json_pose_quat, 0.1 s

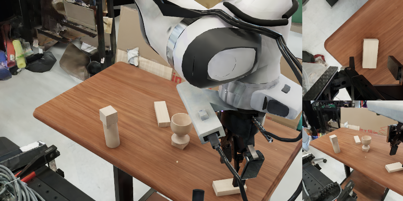R 502 -214 61, -1 0 -100, 62 79 -1, 57. Camera 44 -403 550, 63 53 -57, 65 -76 0
{"arm": {"position": [0.502, -0.214, 0.061], "rotation": [0.005, -0.325, -0.946, 0.004], "gripper": 0.057}}

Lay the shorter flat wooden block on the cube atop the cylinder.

{"arm": {"position": [0.508, -0.219, 0.059], "rotation": [0.003, -0.337, -0.942, 0.001], "gripper": 0.058}}
